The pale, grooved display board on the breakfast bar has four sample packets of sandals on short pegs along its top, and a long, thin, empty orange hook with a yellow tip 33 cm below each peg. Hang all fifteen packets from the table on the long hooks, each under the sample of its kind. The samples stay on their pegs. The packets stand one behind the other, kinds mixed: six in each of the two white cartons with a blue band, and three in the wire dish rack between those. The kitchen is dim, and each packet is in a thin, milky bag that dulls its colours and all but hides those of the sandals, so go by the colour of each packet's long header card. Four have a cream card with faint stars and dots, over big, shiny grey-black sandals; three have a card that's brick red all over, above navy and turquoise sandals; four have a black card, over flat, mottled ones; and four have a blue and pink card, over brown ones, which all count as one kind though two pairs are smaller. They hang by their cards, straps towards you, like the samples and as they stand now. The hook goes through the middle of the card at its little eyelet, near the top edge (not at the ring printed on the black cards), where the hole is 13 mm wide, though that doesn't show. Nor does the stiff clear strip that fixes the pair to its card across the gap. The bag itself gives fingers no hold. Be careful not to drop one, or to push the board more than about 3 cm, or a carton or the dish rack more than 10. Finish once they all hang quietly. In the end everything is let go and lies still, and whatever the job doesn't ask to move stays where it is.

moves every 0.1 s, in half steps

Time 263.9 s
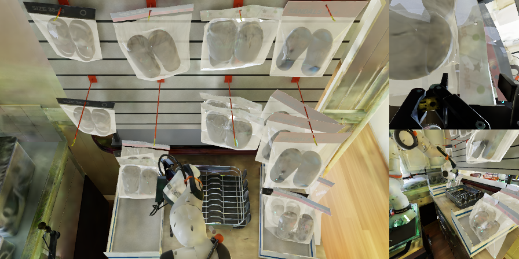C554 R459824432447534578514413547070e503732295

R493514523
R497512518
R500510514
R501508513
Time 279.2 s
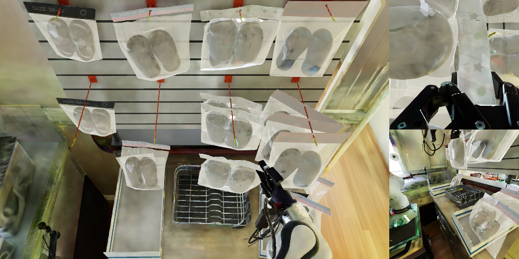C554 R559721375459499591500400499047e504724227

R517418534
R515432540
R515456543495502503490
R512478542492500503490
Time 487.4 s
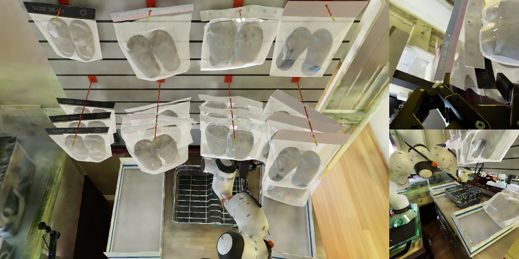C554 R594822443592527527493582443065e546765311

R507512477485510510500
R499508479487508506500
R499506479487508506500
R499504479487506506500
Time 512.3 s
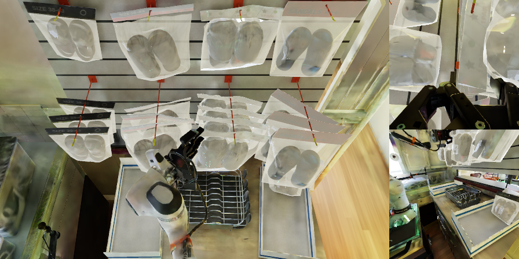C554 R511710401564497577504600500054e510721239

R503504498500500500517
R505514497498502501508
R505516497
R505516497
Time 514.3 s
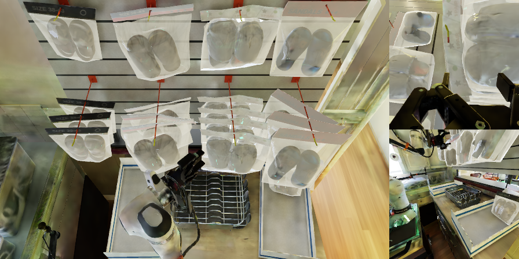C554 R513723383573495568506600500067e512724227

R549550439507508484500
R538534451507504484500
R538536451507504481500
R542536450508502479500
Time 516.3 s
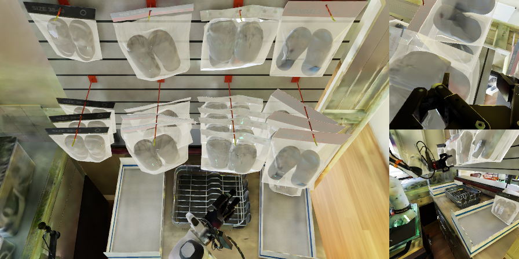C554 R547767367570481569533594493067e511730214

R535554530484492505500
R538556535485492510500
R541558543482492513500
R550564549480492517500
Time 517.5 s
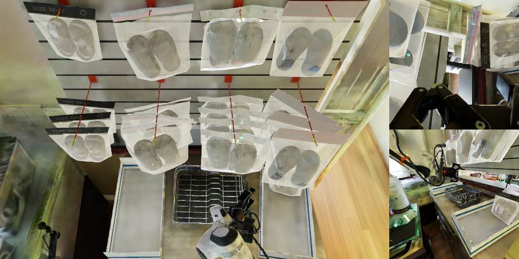C554 R568792379565517574504597474067e514723233

R564532564491494531500
R561528563493494530500
R543518553494494520500
R533516550494494518500
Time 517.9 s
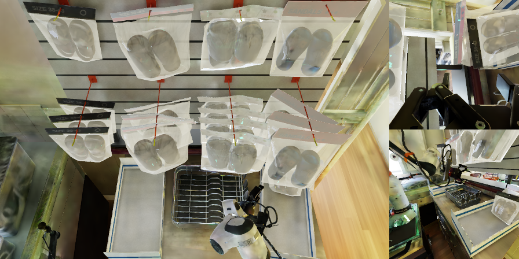C554 R577797384561529573489595472067e516721243

R529512546495494515500
R528510541495494515500
R526508538496494512500
R521506534495494510500
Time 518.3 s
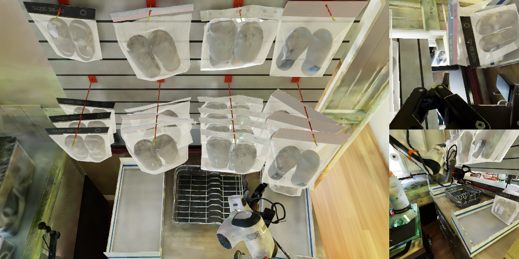C554 R581799387559534573481594471067e516721249

R517504532495494508500
R516504530495494508500
R517504527495496508500
R517504527497496507500
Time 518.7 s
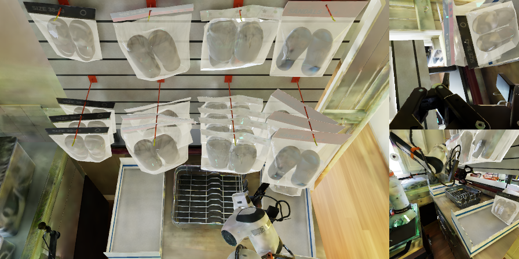C554 R583800389557538573477592470067e516721254

R512500523498496504500
R506498520497494502500
R502496518498494501500
R500494514497494499500
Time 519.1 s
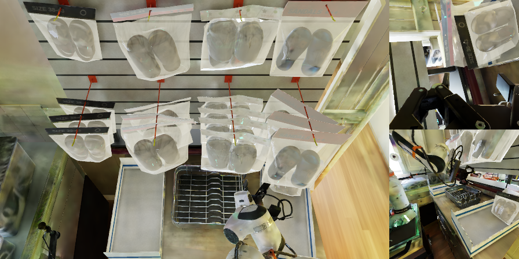C554 R584801390556539573475592470067e516721257

R500494514
R499494513
R500494512
R501498509
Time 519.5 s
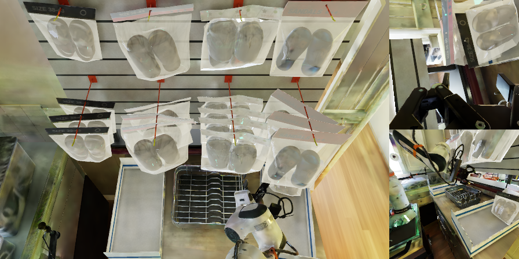C554 R584800391555540574476592468067e516721258

R500500504
hold
hold
hold
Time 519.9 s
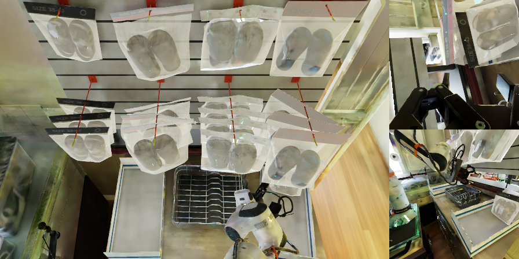C554 R584800392555540574477592468067e516721259

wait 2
R500498500e499500498
R501496506500500496500e496500505
R502494515495500489500e491500515
R505494527493500481500e486500530
R508498540487500472500e482502547
R515508550482500467500e480506562
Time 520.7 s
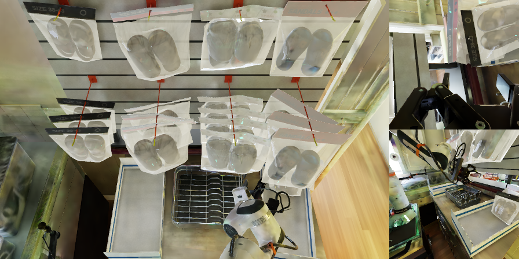C554 R583799396556538574484592465067e514721262

R517522558478502464500e484510576
R521538564475502464500e492516585
R521556567471504464500e503522592
R522574569468504468500e514528595
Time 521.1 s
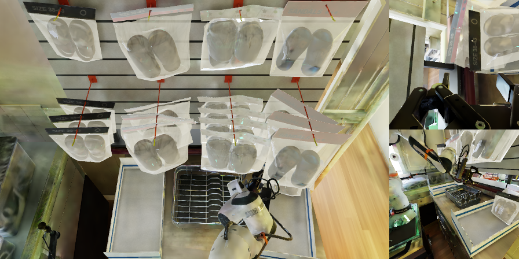C554 R583803405561536570499589455067e513723272

R522588569466504472500e529534595
R522600566466504476500e545540590
R524606561466504483500e561544582
R524608553468506490500e572548570
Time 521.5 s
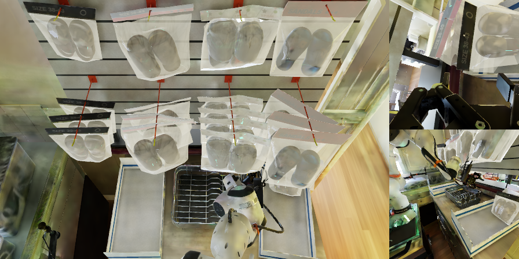C554 R584817415565540565509581441067e518728285

R524600549469508496500e583550557
R524588542472508501500e590552543
R525574536474508507500e593550529
R526556531478508509500e595550516
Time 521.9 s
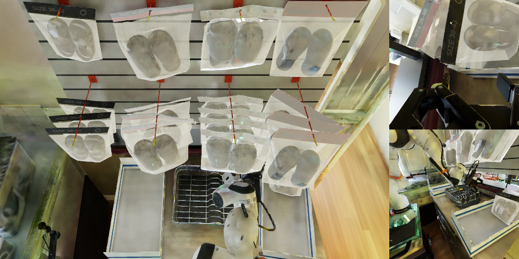C554 R585830421566548558507573432067e529735291

R530538526480510513500e594548503
R532522520483510515500e590544493
R533508515486510516500e583540486
R531498509489508516500e573536480
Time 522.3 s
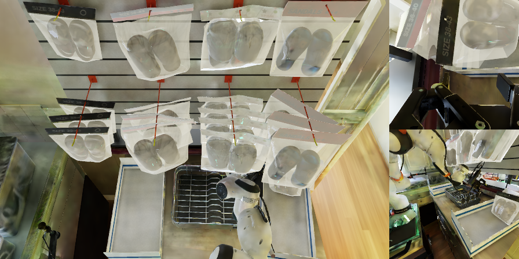C554 R588832425564555553500569428067e540740291

R531492504490508514500e563530480
R526492500490506514500e549524481
R518496496489504509500e535518485
R512502493492504505500e522512491
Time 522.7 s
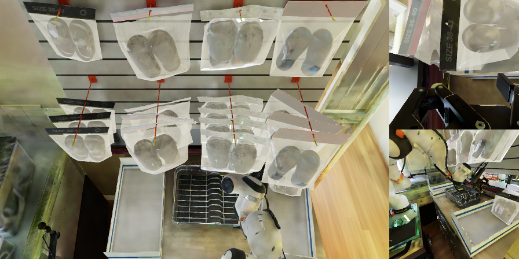C554 R591830427561559552495569428067e547743289

R505506490490504504500
R503508489492504503500
R504506488491504501500
R506504487491504501500
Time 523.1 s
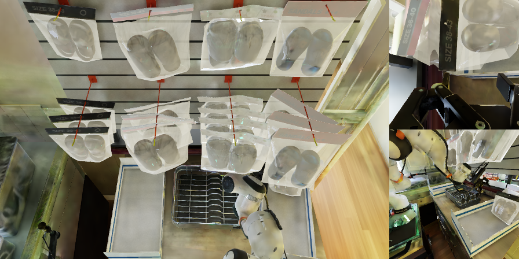C554 R591830427561560551494568427067e548744288

R504502488493502500500
R502502492
R501502494
R500504496
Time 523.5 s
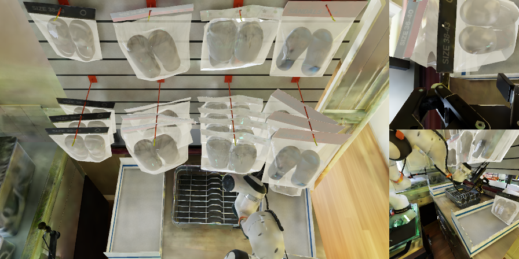C554 R592830426562562549493566425067e549744288

R498502497
hold
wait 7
R503496517499502498500
R507494533497504499500
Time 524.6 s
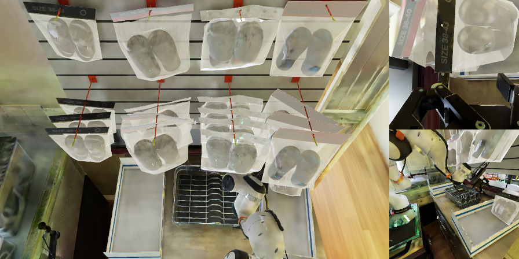C554 R592831426562562548493566425067e549745289

R510490565496508498500
R513490593496510498500
R510498584497506499500
R517514584497506499500
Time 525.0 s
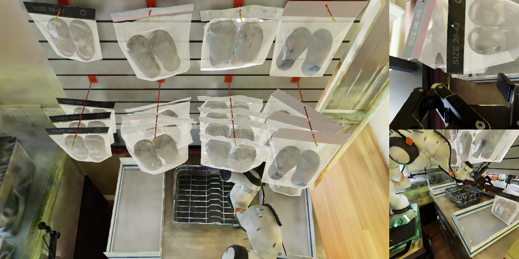C554 R592828433565562544491564424067e549749294

R529520581497506499500
R544532574
R550544568
R554552560
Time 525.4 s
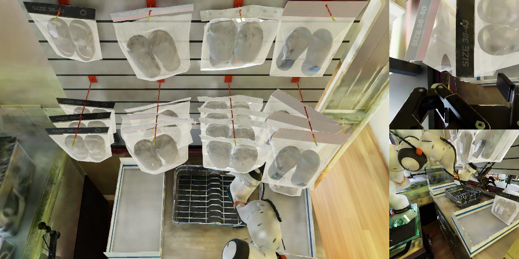C554 R597831441566562542489563423067e551756301

R552552553
R543544546
R535536544
R529530543
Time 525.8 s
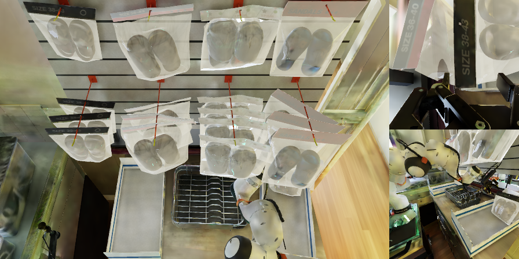C554 R603836444566564540487562423067e553763304

R525524541
R523522537502496496500
R518518533502496496500
R517518532501496494500
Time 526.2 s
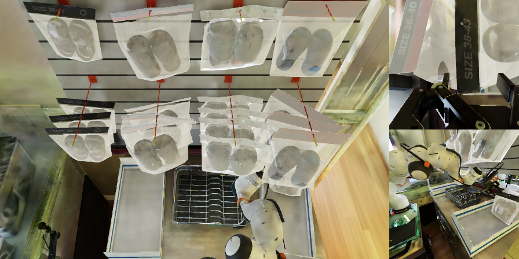C554 R605838446566564540486562423067e553767306

R517518532501496494500
R519520531501496494500
R518520529503496493500
R514518526504496495500
